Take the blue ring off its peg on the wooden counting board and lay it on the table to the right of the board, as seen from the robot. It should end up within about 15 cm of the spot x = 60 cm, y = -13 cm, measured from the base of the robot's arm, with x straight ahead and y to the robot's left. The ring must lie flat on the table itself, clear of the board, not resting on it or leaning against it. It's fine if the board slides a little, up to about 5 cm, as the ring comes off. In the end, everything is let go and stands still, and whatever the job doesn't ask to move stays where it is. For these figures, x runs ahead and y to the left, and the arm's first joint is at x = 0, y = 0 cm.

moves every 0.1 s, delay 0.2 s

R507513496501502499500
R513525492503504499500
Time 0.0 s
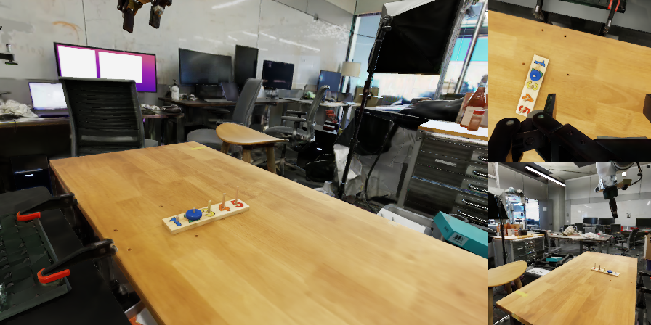C518 R440487404493596474416508554083e383411320

R520537488504506498500
R523542484505507498500
R522542483505507497500
R521541483505506497500
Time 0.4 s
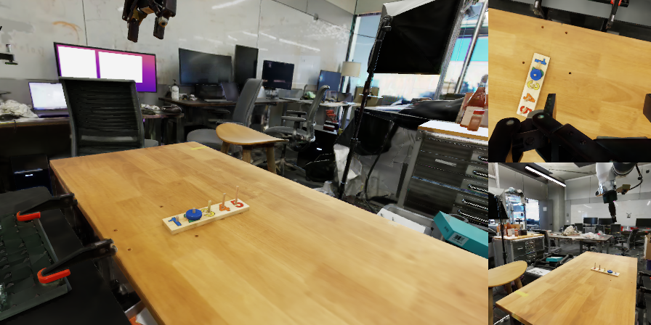C518 R444493402492597476418508557083e383411320

R520540483505506497500
R519538483505506496500
R520538483505506496500
R521539483505506496500
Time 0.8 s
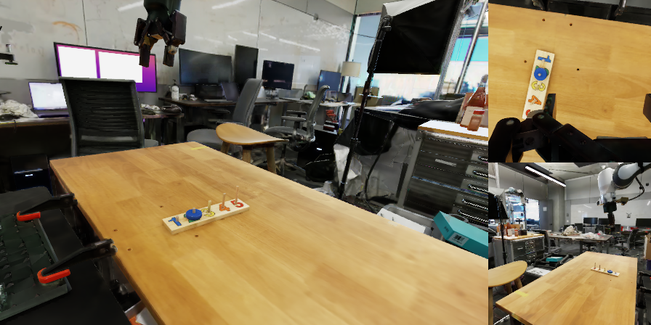C518 R450507398492598480422506562083e384411320

R521538483505506496500
R521540484505506497500
R522541484505506497500
R521541485505506497500
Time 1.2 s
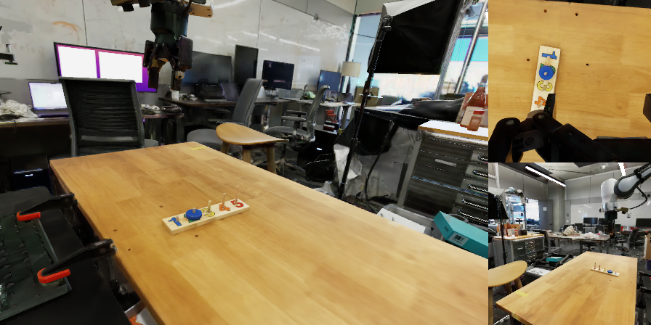C518 R456518394494599486426505567083e385411320

R521542486504505497500
R521542486504505497500
R521541487504505497500
R521542487504505497500
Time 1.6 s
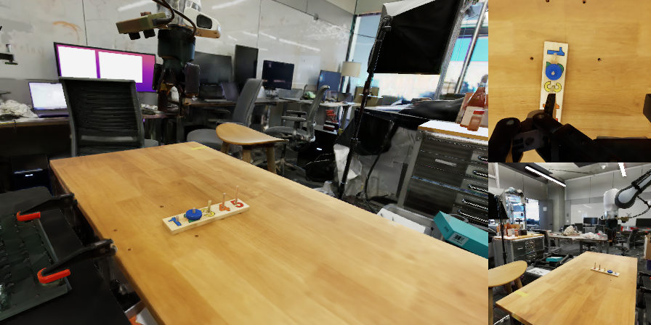C518 R462531390495599491431503572083e388411322

R522543486504505497500
R521542487504505497500
R520543487504504498500
R519543488504504498500
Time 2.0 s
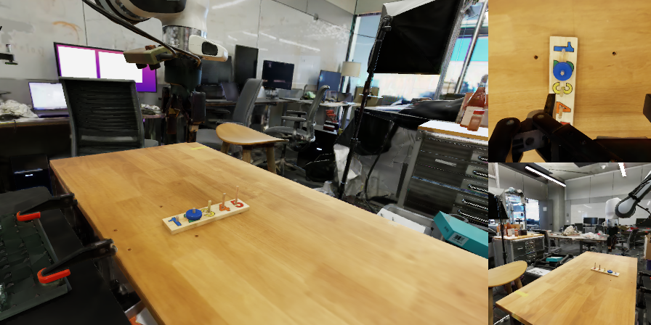C518 R467543387498600495436502577083e394411326

R517541490503503499500
R513531493503502499500
R511527495
R509523496
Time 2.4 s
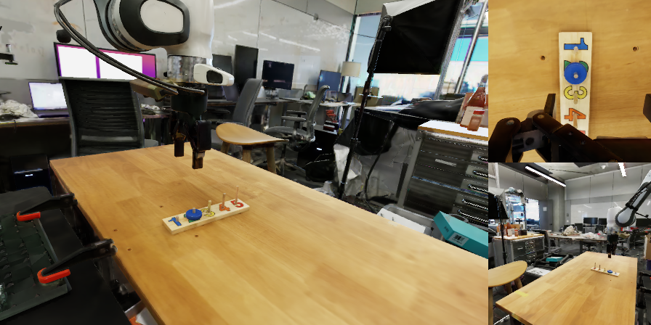C518 R472555383499600498439501580083e402412331

R508520496
R508518496
R507515497
R507512498
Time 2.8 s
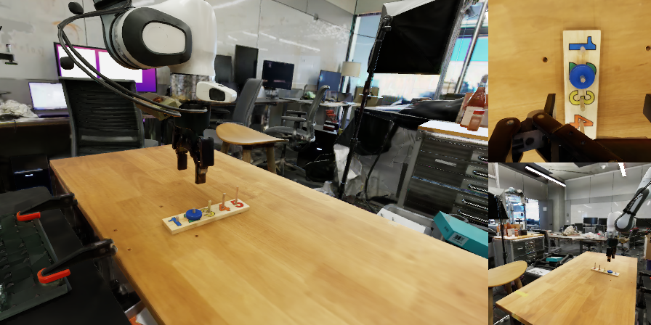C518 R474562382500600499440501580083e408414335

R506510498
R506509499
R507509499
R507510499
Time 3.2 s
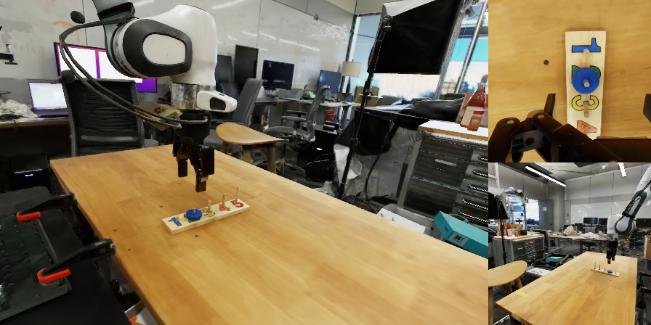C518 R474566381500600499440500580083e411416337

R507507499
R506505500
R506502500
R507500501
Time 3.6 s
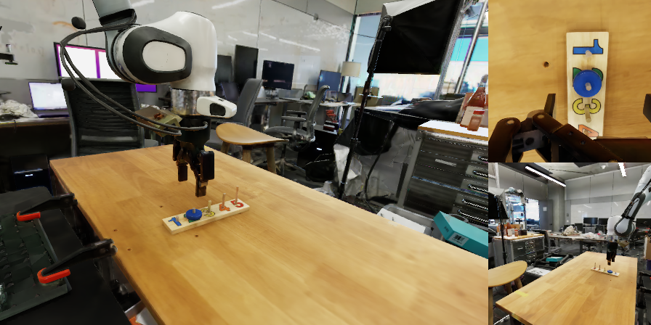C518 R474569381500600499440500580083e412416338

R507499501
R507499501
R506500500
R504501500
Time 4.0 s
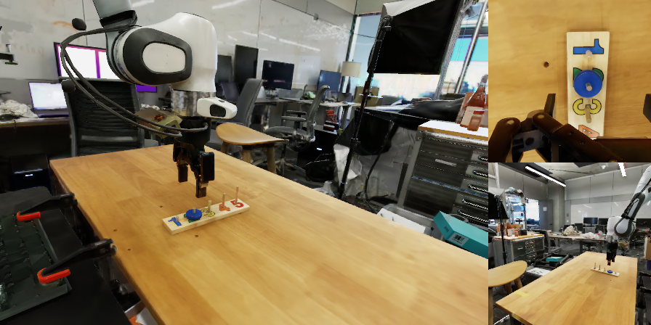C518 R474569381500600500440500580083e413417338

R502501500
hold
hold
hold
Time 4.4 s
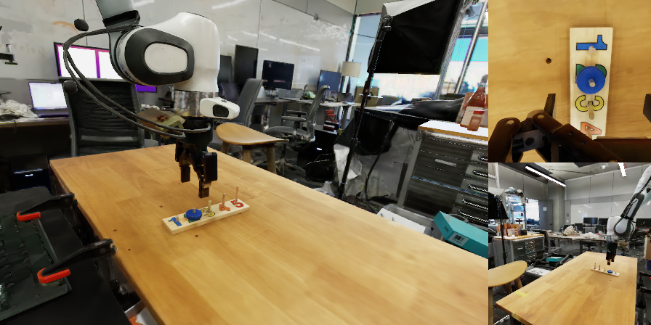C518 R476569381500600500440500580083e413417338

hold
hold
R500511500500500500467
R500520500500499500467
R499524500500499500468
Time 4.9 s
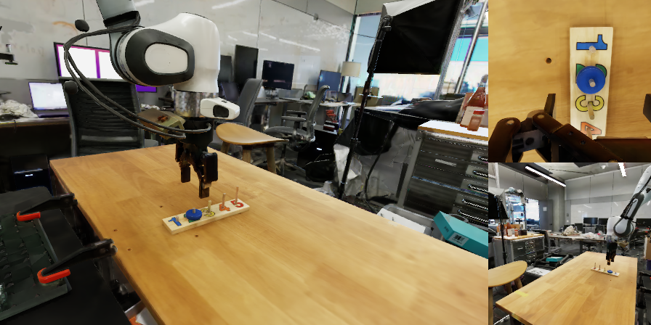C518 R476569381500600500440500580082e414417339

R499526500499499501478
R499523501499499501487
R500520502
R501516503
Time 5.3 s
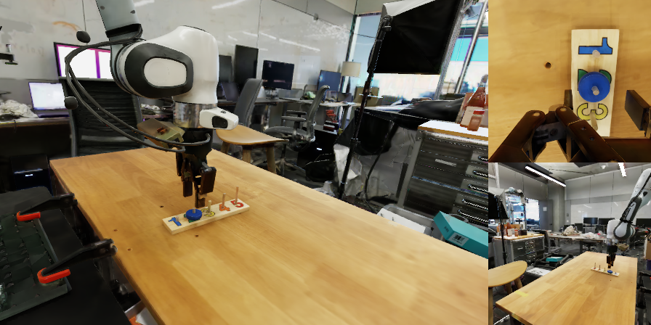C518 R476575381500600500439500579052e418419342

R500513503
R500511503
R500510503
R499510503
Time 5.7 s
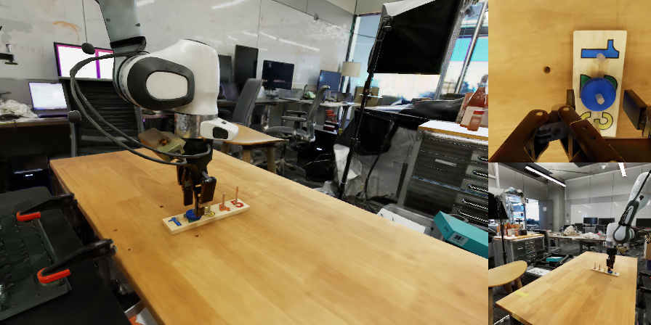C518 R476580381500600499439500579050e422422344

R499509503
R499507502
R499504503
R499502503
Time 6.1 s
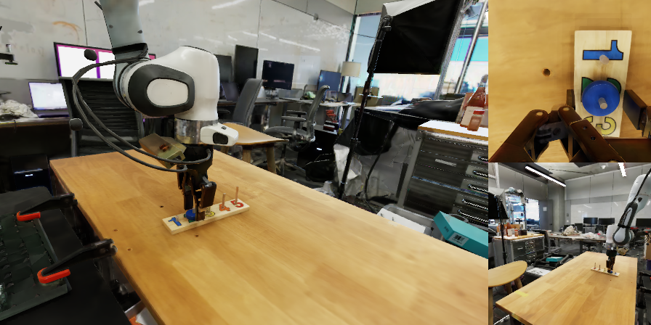C518 R476583380500600499439500579049e424423346

R499500503
R498500503
R498500502
R498500502
R498500502
hold
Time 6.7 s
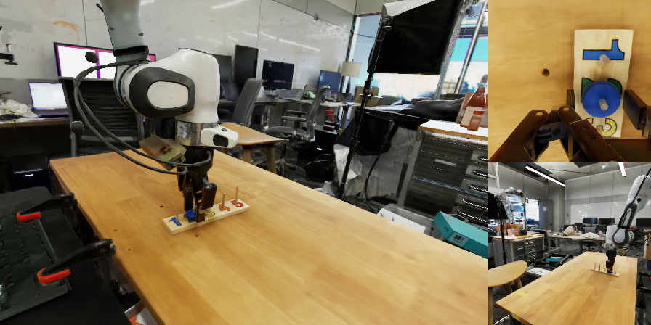C518 R476583381500600499439500579049e424424346

hold
hold
R500500499500500500460
R500500499500500500460
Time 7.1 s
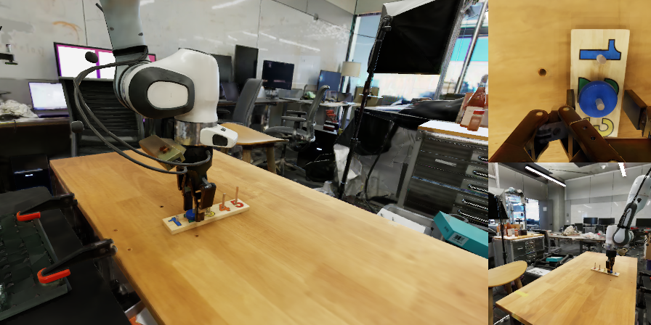C518 R476583381499600499439500579049e424424347

R500500499500500500460
R500500499500500500462
R500500499500500500462
R500500499500500500462
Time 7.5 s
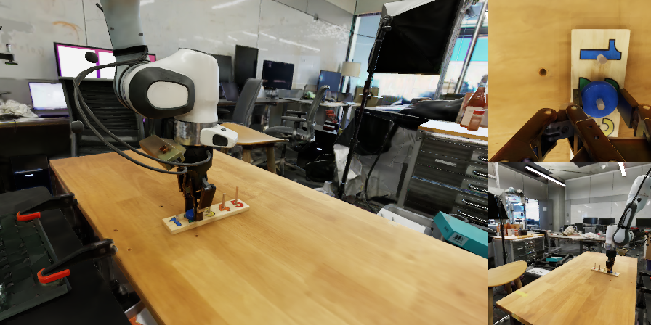C518 R476583381499600499439500579038e424424346

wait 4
R499495500
R499491500
R499483500
R499475500
R499466500
R497459498
R495466497
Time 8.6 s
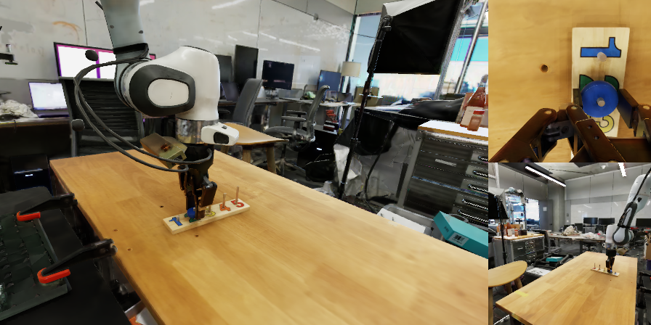C518 R477582382500600500439500579038e423423345

R494474496
R492484494
R492491493
R492493494
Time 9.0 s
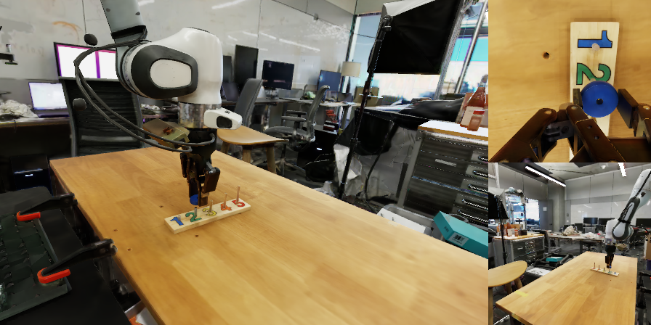C518 R478574383501600501439500579038e418420342

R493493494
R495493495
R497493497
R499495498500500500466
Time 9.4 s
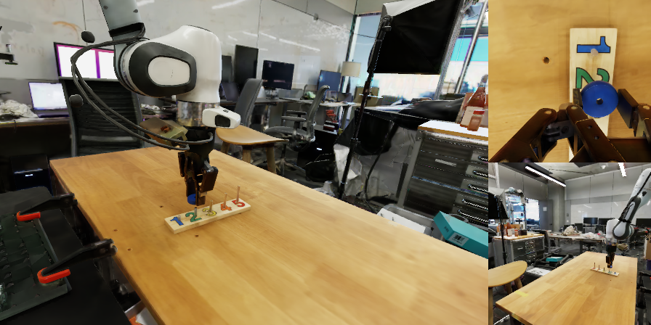C518 R476574382499600500439500579036e417419341

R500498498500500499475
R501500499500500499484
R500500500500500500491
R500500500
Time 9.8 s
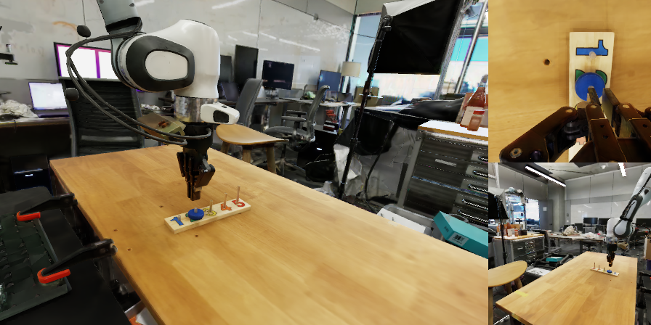C518 R475572381499600500439500579004e415418340

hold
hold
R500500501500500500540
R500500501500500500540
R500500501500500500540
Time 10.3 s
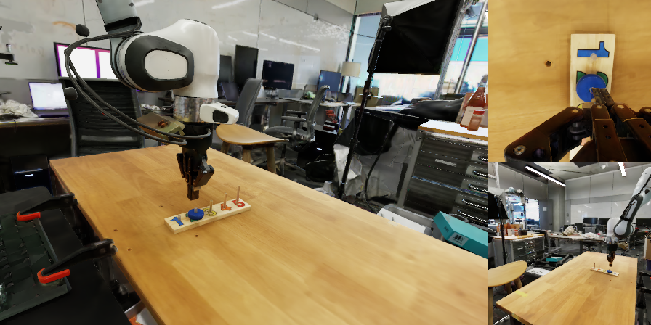C518 R475572381499600500438500579001e415418340

R500500501500500500540
R500500501500500500534
R500500501500500500525
R500500501500500500517
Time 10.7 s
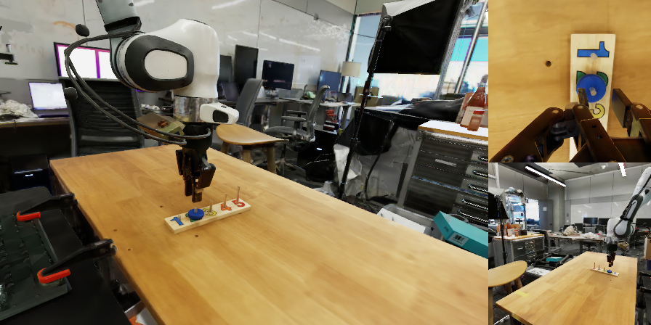C518 R475572381499600500438500579032e415418340

R500500501500500500508
hold
hold
hold
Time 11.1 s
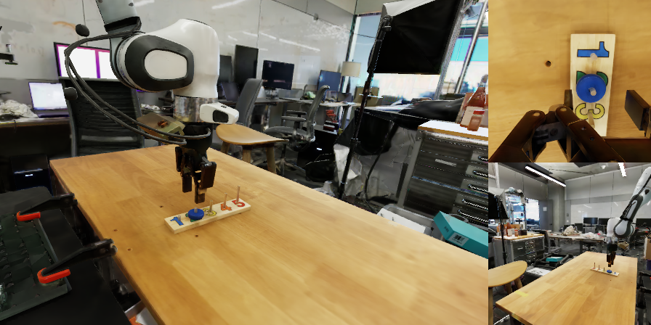C518 R475572381499600500438500579053e415418340

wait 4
R503509502
R505517504
R506519505
R506524505
R507525506
R508525506
R508524507
R508522507
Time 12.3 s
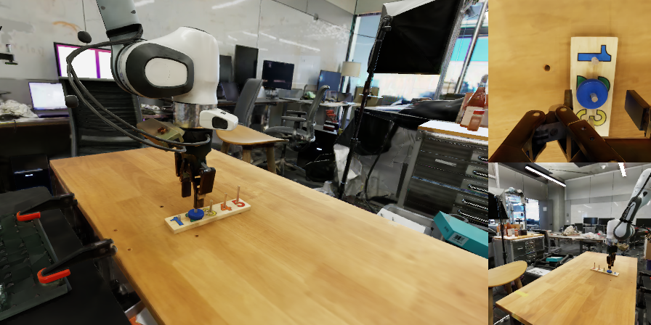C518 R475575380499600499438500579053e418419342

R507518507
R507518506
R506518506
R506517506
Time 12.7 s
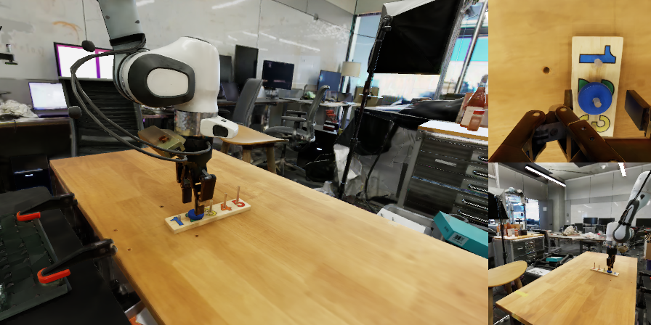C518 R475579381499600499438500579053e421421344

R506515506
R506513506
R506511506
R505510506
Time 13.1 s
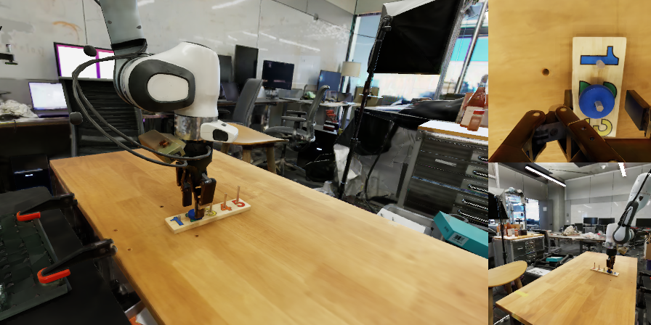C518 R475581381499600499438500579053e422422345

R505509506
R505509506
R504509505
R502507504
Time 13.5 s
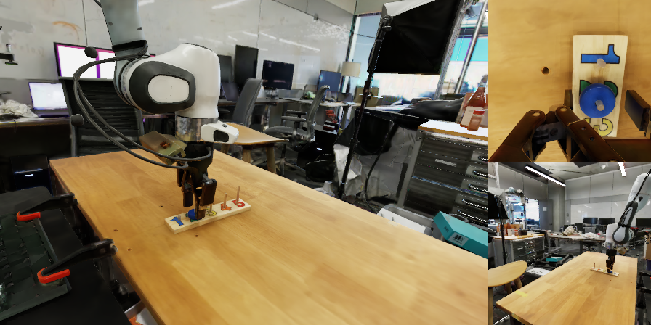C518 R476581381499600499438500579053e423423345

R501504503
R500501502
hold
R500498500
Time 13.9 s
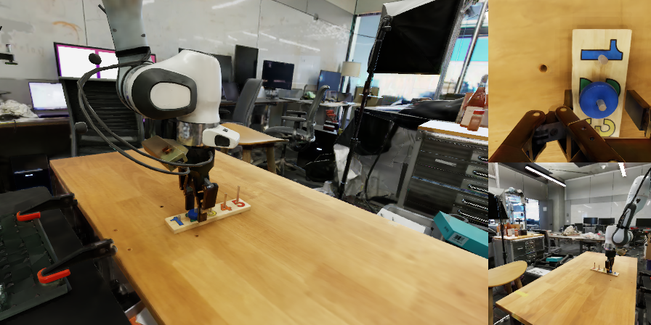C518 R477584382499600499439500579053e425424347

R500498499
R500498499
R500498498
R500498498
R500498498
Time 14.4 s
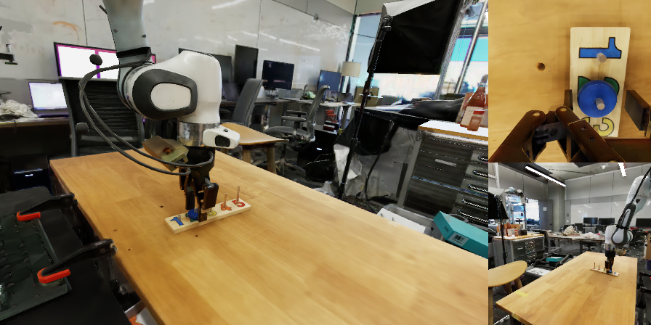C518 R477584383499600500439500579053e425425347

R499498499
R499498499
R499498499
R499498499
R499498499
R499498499
R498498499
R498499499
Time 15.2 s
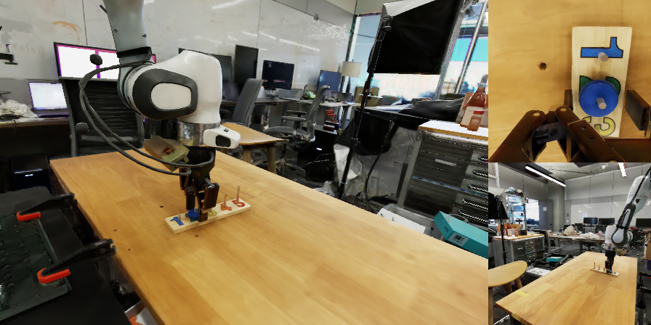C518 R477584382500600500438500579053e425425347

R498499499
R498500498
R498500498
R498500499
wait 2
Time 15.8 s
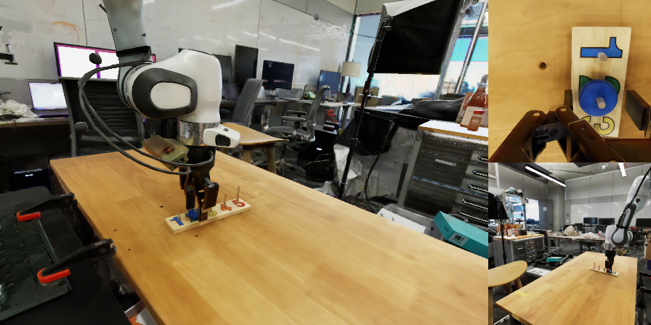C518 R477584382500600500438500579053e425424347

hold
hold
R500500500500500500460
R500500500500500500460
R500500500500500500460
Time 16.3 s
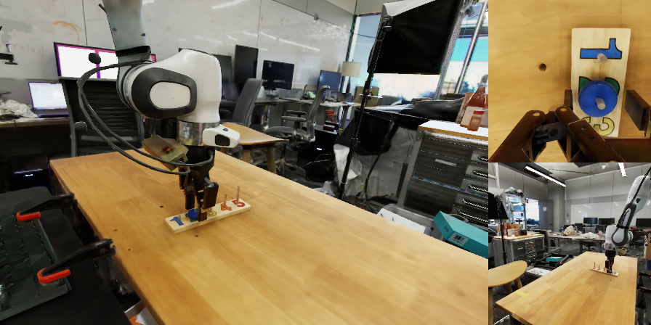C518 R477583382500600500438500579052e425424347

R500500500500500500460
R500500500500500500462
R500500500500500500462
R500500500500500500462
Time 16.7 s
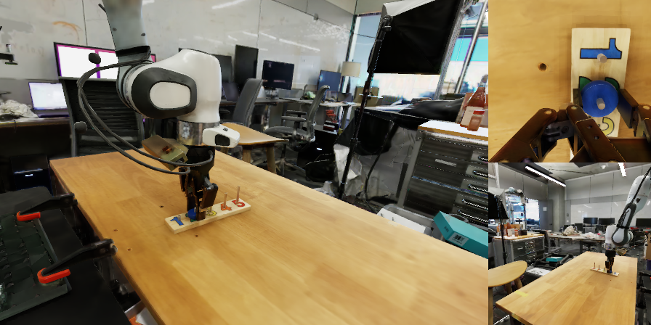C518 R477583382500600500438500579038e425424347

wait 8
R500499500
R500497500
R500495500
R500494500
R499492499
R499491499
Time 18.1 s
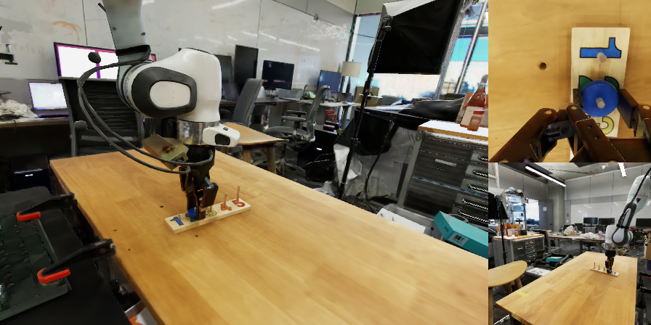C518 R477583382500600500438500579038e424424346

R499491499
R499490499
R500490499
R500489499
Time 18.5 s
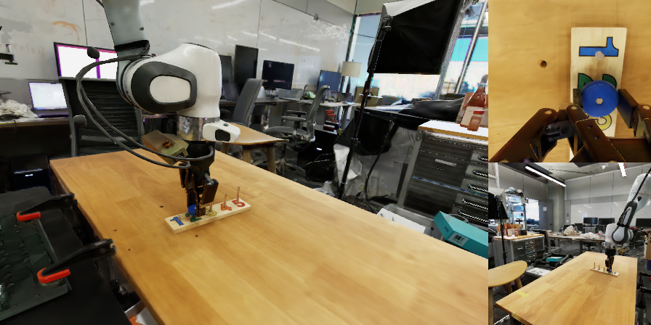C518 R477580382500600500438500579038e423423345

R500488499
R500486499
R500483499
R500480498
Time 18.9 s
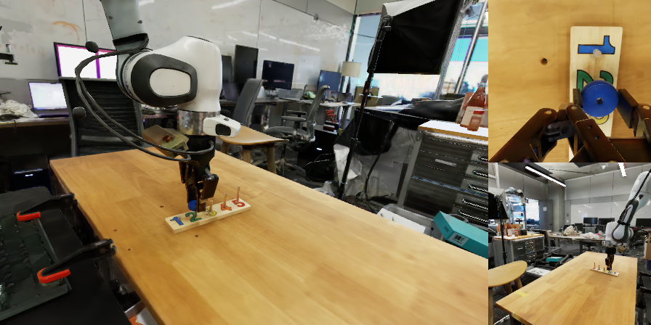C518 R477578382499600500438499579038e421421344

R500484498
R500490498
R500495498
R500499498
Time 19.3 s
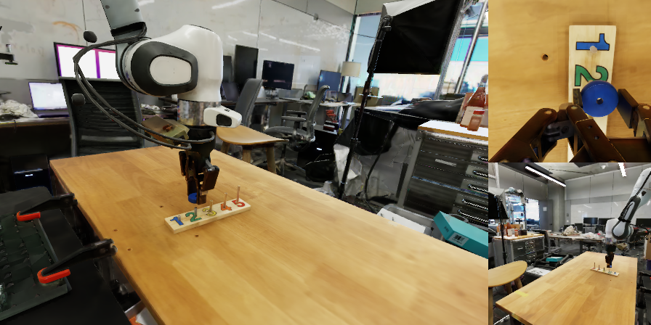C518 R477573383499600500438499579038e417419341

R500500498
R501501498
hold
hold
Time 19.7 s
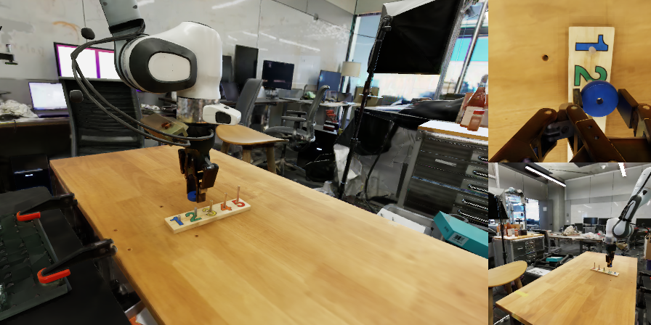C518 R476572382499600500438499579038e416418341

hold
hold
hold
hold
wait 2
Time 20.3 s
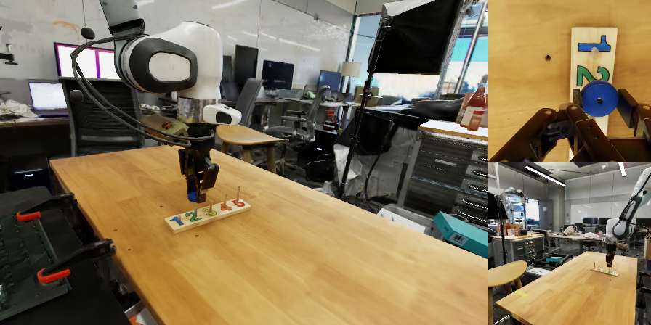C518 R477572382500600500438500579038e417418341

hold
R512500498
R524500495
R538501494
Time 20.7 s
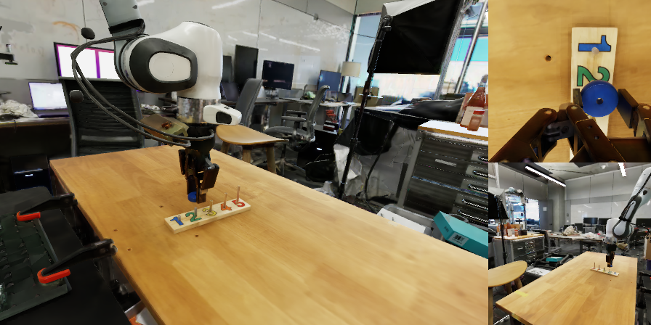C518 R477572382500600500438500579038e417418340

R549503495
R553507496
R555513499
R555518503
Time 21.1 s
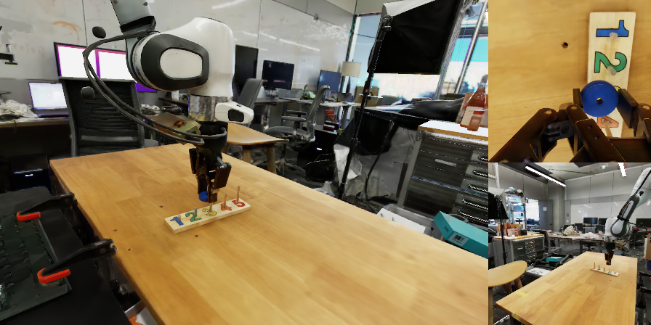C518 R485570380501600500440500580038e419419340

R553520505
R548526507
R542529507
R536530508
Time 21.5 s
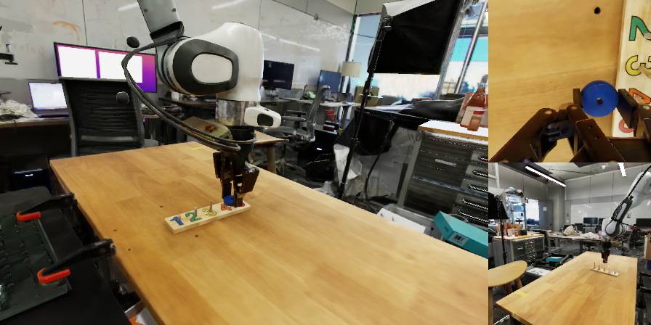C518 R499572379501600499440501580038e426424342

R530528507
R526525507
R519519506
R515518506
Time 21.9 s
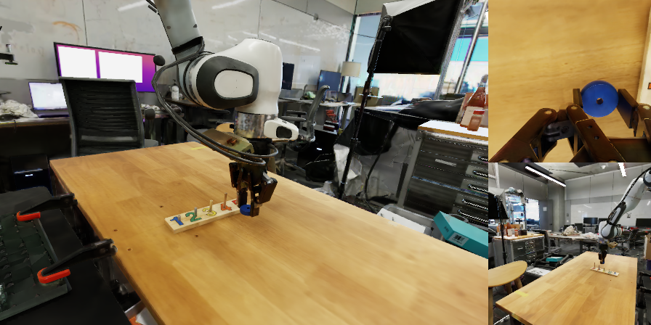C518 R508577379501600499440502580038e434429345

R511517506
R509517505
R508518505
R508516505
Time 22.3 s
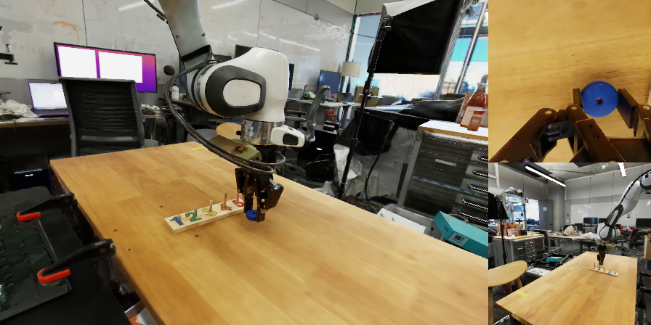C518 R511580380501600498439502580038e437432347

R507516505
R507517505
R507515505
R507513505
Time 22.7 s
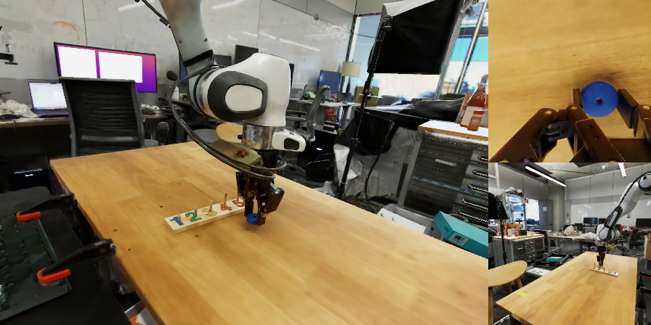C518 R511583380500600498439502580038e438434347

R507511505
R507509505503499500490
R506509505503499500490
R506508505
